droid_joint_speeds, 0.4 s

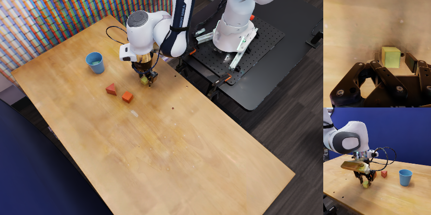R joints -17 21 3 -146 -1 167 -20, 432 -114 26, 0 0 -100, -10 99 0, 56. Camera 747 368 861, -29 -34 -89, -75 66 -1

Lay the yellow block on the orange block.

[0.00, 0.00, 0.00, 0.00, 0.00, 0.00, 0.01, 1.00]
